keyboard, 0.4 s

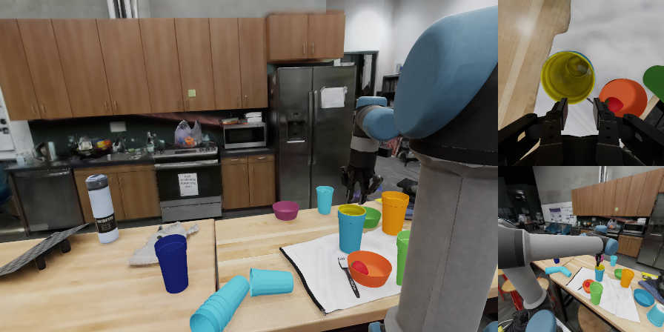R 319 327 745, -7 100 5, 58 8 -81, 31. Camera 540, -2 27 96, 100 6 0

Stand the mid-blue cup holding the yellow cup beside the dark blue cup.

> d1 f1 x3
